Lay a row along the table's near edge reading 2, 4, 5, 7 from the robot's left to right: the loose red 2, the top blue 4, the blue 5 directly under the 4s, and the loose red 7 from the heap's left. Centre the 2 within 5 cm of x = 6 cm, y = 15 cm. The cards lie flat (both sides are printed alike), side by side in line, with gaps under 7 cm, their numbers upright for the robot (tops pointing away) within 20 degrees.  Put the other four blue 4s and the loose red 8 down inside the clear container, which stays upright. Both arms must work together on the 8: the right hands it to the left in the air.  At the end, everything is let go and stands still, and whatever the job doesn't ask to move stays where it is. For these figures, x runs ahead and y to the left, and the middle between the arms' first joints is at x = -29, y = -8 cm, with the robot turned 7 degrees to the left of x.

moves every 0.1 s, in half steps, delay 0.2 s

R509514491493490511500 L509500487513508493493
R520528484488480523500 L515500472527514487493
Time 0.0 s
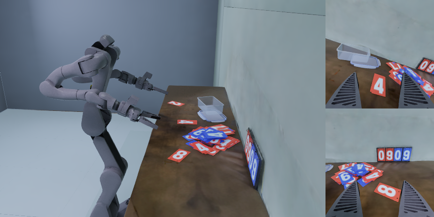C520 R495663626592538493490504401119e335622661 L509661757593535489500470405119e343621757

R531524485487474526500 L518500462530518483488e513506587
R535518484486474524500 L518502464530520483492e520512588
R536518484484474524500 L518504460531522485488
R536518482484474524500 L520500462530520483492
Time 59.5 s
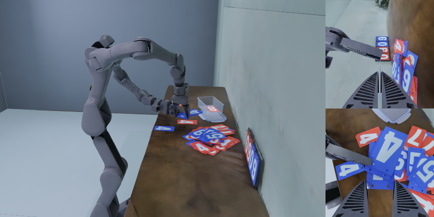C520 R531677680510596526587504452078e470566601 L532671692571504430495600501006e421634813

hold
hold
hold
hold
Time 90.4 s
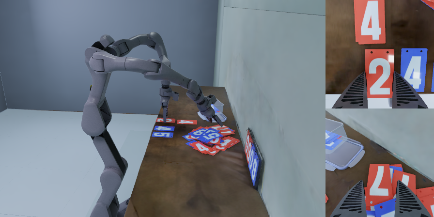C520 R593697702551578536559499419090e482598629 L503706740499600500488500401073e483559791

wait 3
R500512502 L500508500
R502520504 L500514500
R500524504498500498500 L498516502
R498524502 L496514502
R498520500 L496512502e506490481
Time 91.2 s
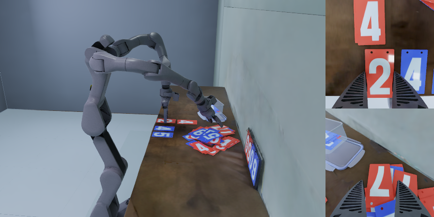C520 R594699703551578536559499419090e481599631 L504708740499600500489500401073e484559790

R500518496 L498510502e508486479
R500514496 L506500499
R498512496
R498512496
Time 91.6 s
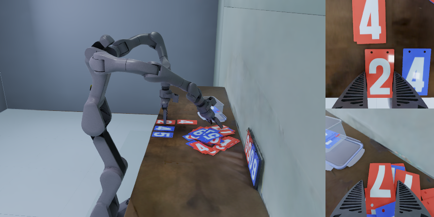C520 R594702703552578536558498419090e481602632 L504710740499600500488500401073e485559788

R498514496
R498514496
R498510496498500498496 Le503490490
R498508496 Le503488488
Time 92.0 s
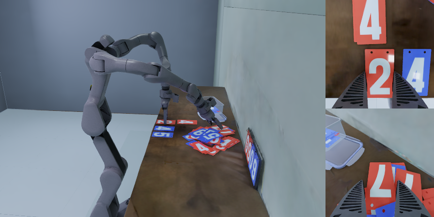C520 R594703703552578536558498419090e481603633 L504710740499600500488500401073e485558788

R497506494500500500495 L504498498
R499504492500500500495
R497504494498498500495
R498504496498498500495
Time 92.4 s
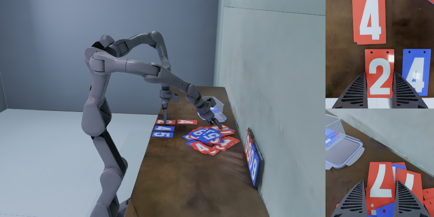C520 R594703703552577536558498419084e481603632 L504710740499600500488500401073e485557786

R500502496498500500495 L500502500500500500515
R500502496500500500495 L500500500500500500515
R500500498500500500495 L500500500500500500509
R500500498500500500495
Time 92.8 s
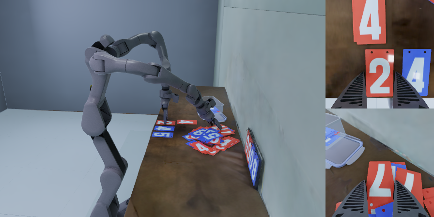C520 R594704703552578536559498419076e481603632 L504710740499600500488500401082e485557786

R500500500500500500495
R500500500500500500495
R500500500500500500508
hold
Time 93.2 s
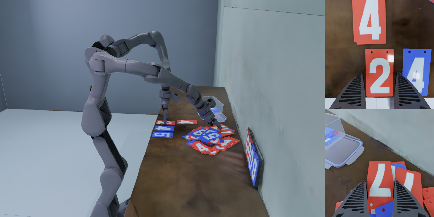C520 R594704703552578536559498419075e481603632 L504710740499600500488500401086e485557786

hold
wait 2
R499496506 L501476506
R495494513 L501452510
R491494525 L505442528
